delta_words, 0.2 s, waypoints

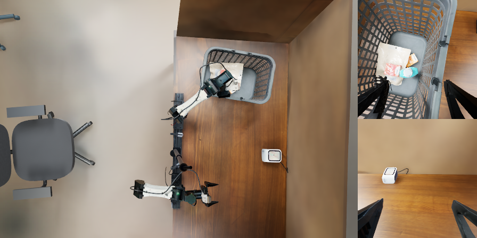R 291 1824 -442, 100 6 4, 4 3 -100, 104. L 339 1676 211, 58 82 2, 6 -2 -100, 84. Camera 2009, 3 100 2, 100 -3 0

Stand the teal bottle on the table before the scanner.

L right 4 up 2 away 16 tipaway 1 cw 1 close 1
